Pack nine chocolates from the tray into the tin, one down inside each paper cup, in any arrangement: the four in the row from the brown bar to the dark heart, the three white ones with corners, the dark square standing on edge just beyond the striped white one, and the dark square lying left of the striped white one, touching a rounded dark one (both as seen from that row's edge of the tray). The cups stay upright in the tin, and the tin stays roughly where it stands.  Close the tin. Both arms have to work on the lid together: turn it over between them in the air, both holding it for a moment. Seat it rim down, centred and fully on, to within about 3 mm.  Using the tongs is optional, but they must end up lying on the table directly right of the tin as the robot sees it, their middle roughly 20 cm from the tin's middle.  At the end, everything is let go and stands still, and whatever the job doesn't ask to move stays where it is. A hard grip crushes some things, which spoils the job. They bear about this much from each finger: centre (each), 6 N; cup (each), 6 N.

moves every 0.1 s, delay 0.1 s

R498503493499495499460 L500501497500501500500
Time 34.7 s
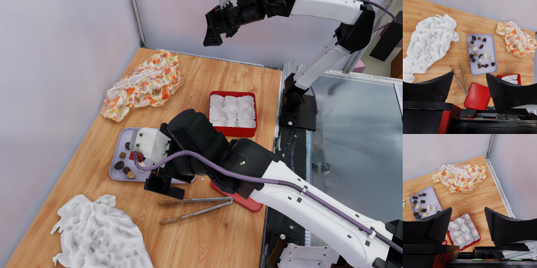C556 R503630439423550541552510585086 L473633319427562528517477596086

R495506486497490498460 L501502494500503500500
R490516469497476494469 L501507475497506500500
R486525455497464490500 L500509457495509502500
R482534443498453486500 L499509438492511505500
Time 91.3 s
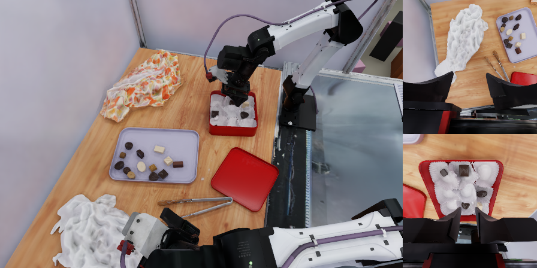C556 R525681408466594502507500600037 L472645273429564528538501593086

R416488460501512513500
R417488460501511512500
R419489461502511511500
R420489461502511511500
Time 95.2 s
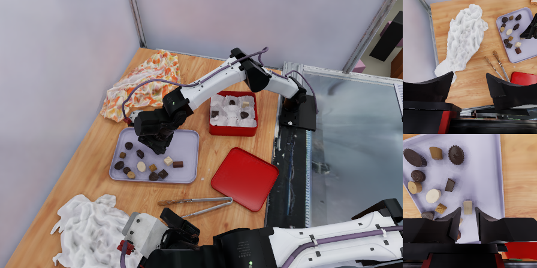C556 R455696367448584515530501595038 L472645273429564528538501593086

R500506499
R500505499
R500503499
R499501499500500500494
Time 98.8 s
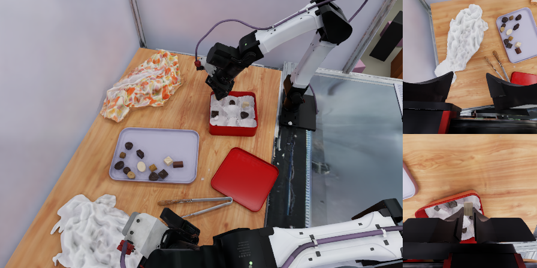C556 R511686421452586518534500594022 L472645273429564528538501593086

R497502501499497503500
R498501501499497503500
R498501501499498502500
R499501500499498502500
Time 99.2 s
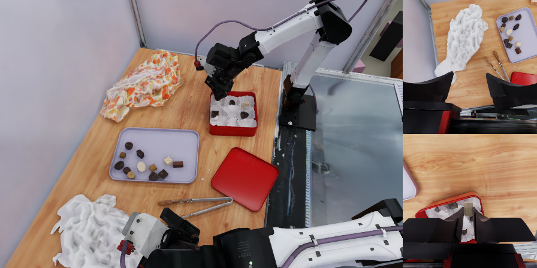C556 R510687421450585517533500594022 L472645273429564528538501593086

hold
hold
R500498501
R499497502
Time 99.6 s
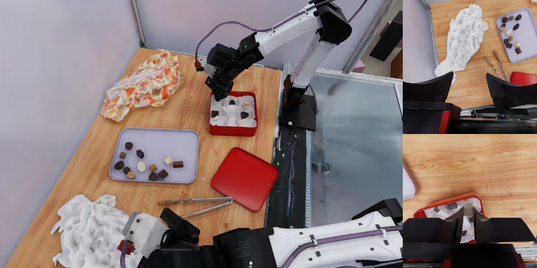C556 R510687421450585516532501595022 L472645273429564528538501593086

R500497503
R501497504
R500498503
R499498502501500502500
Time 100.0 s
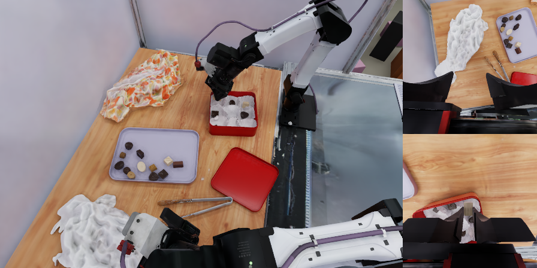C556 R510688422449585516532501595022 L472645273429564528538501593086

R498503501
R498508500
R498512500
R497515500
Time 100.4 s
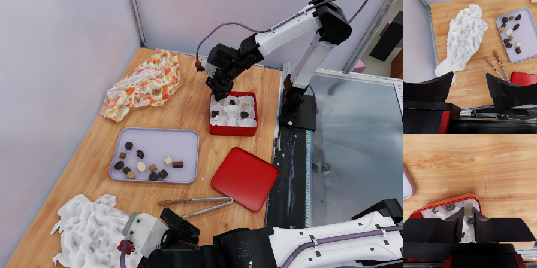C556 R510689423448584516531501595022 L472645273429564528538501593086

R498518500
R499520500
R500515500
R499510500500500499500
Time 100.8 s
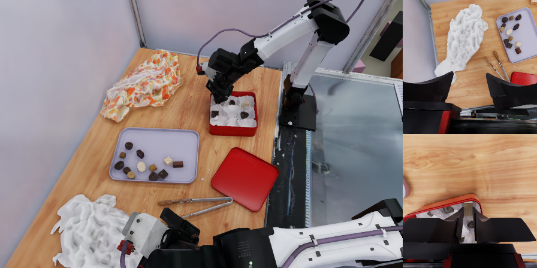C556 R511694423448584516531502595022 L472645273429564528538501593086

R498505500
R498504500
R499503500
R500503500
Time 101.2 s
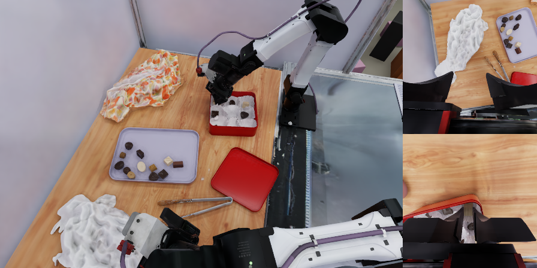C556 R510695422448584516531502595022 L472645273429564528538501593086

R500503500500501499514
R501504500500501498506
R504499500
R506495500500501496500
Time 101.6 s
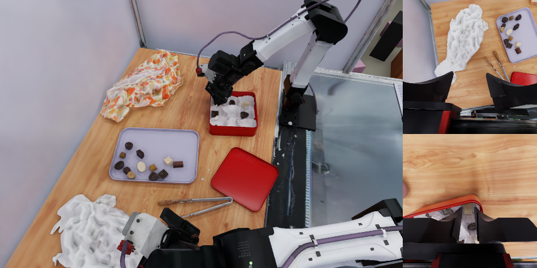C556 R510696422448584515531502595030 L472645273429564528538501593086

R507476500500501496500
R507458500500501496500
R499445496500500499500
R495442492
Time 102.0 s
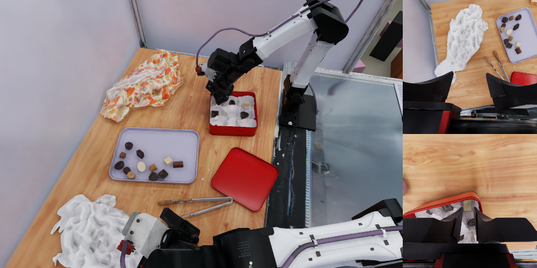C556 R511691422450585515531501595028 L472645273429564528538501593086

R489463471500496497505
R484483451500493493505
R477496430499490491500
R473503424499491489500
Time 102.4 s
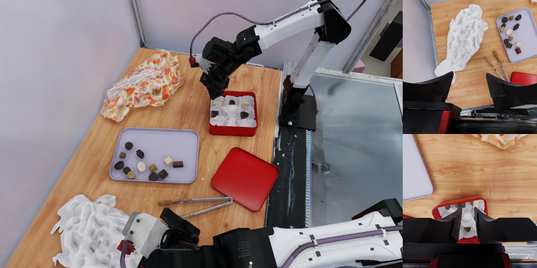C556 R504679413447584511523502597032 L472645273429564528538501593086

R470501425499493490500
R468498425500493491500
R468497425500493491500
R470499426501492490500
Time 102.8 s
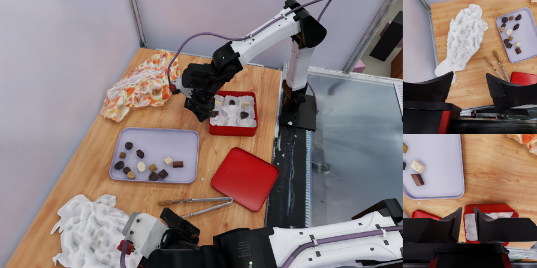C556 R492680388454589502509502600032 L472645273429564528538501593086

R472506427502492490500
R474514427502491489500
R480521435502492490500
R485525444502493490500
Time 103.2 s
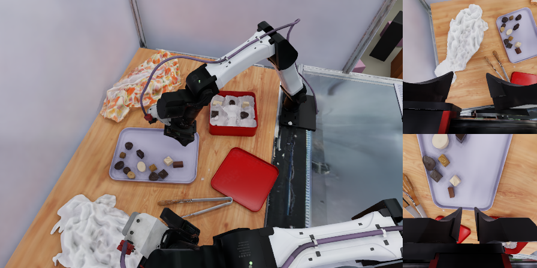C556 R477683363458591497497502600032 L472645273429564528538501593086

R497519466502496492500
R503510482502499494500
R510501495502500495500
R509494497501501497500
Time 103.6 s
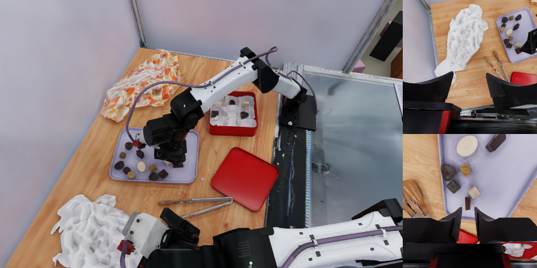C556 R473691352463593495491502600032 L472645273429564528538501593086

R508494496
R509496497
R508496496
R508496496
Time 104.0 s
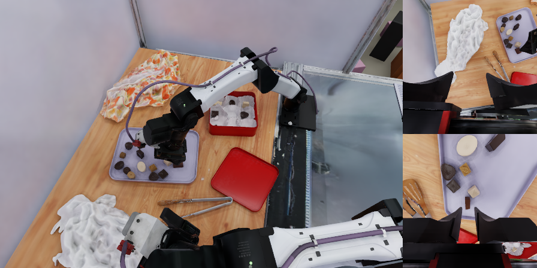C556 R473690352463593496492501600032 L472645273429564528538501593086

R507496496
R506499497
R504501499
R501502501
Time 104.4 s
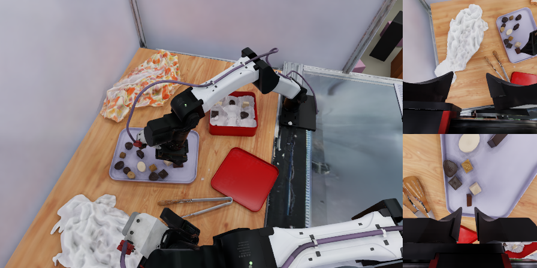C556 R475689351464593496492501600032 L472645273429564528538501593086

hold
hold
hold
hold
hold
hold
R498499501
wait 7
R497503500500499501500
R495506500499499502500
R495512500
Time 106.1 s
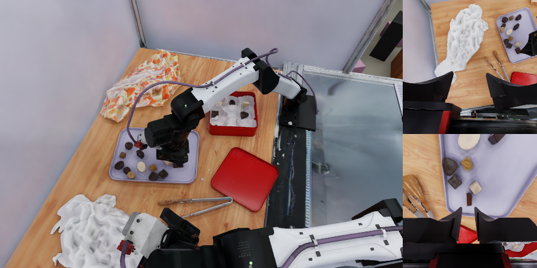C556 R475689351465594496492501600032 L472645273429564528538501593086

R497518500
R501523502
R501523503
R502518503501498499500
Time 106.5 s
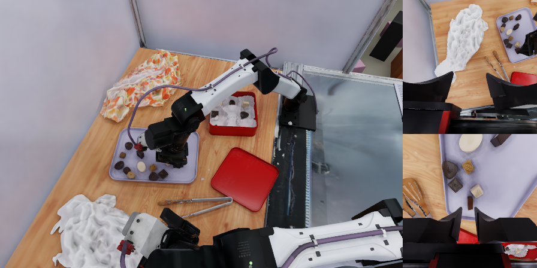C556 R474693350464593495492502600032 L472645273429564528538501593086

R502514503
R501509502
R502509503
R503508504
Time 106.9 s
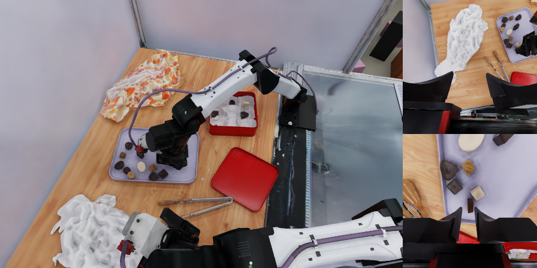C556 R474695350463593495492502600032 L472645273429564528538501593086

R504509504
R504509504501499498500
R504509504501499498500
R504507504
